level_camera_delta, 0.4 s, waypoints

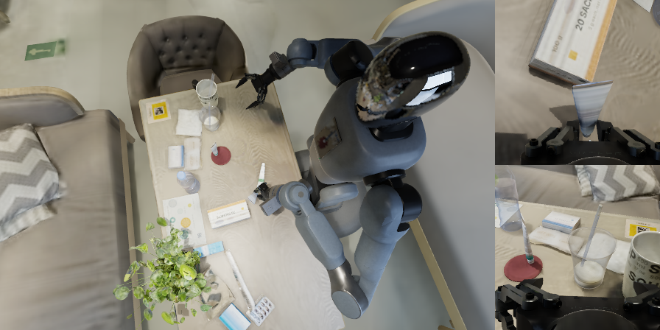R -30 1103 609, -75 57 -33, -41 -2 91, 103. L 34 1204 232, -38 90 21, -52 -39 76, 21. Camera 1260, 0 96 28, 100 0 0

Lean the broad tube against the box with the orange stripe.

L489499451453547524493
